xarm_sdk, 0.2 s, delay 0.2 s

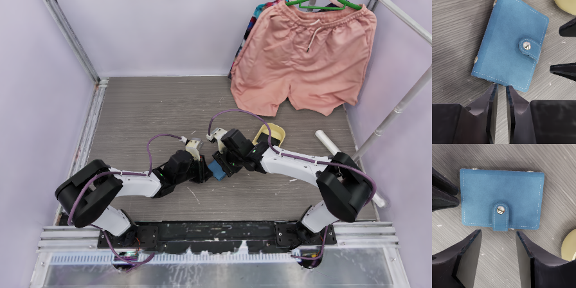R 241 -45 66, 41 42 -81, 72 -69 0, 41. L 227 26 33, 54 -62 -57, -40 -79 47, 10. Camera -175 -11 949, 50 1 -87, -1 -100 -2
right.set_servo_cartesian([240.8, -45.2, 65.8, 179.8, -35.7, 46.3])
right.set_gripper_position(385)
left.set_servo_cartesian([227.5, 26.0, 33.4, 140.5, -42.4, 1.9])
left.set_gripper_position(91)

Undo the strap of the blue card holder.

right.set_servo_cartesian([245.6, -39.8, 70.6, 180.4, -37.3, 46.3])
right.set_gripper_position(380)
left.set_servo_cartesian([242.3, 27.8, 53.2, 127.2, -43.2, 18.1])
left.set_gripper_position(0)
